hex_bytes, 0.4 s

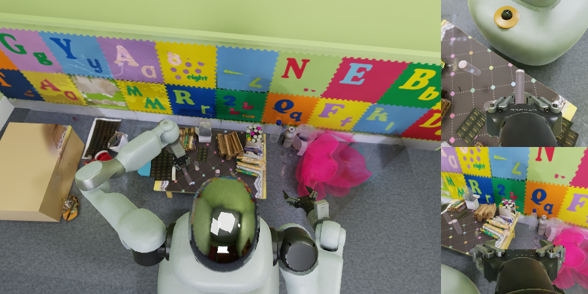R 349 1128 404, -19 58 79, 97 -1 24, 102. L -156 1257 526, 18 95 -26, -86 2 -51, 21. Camera 1342, 1 88 48, 100 -2 0

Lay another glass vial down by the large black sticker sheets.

800800800800800800000725827A268799D16C1E99
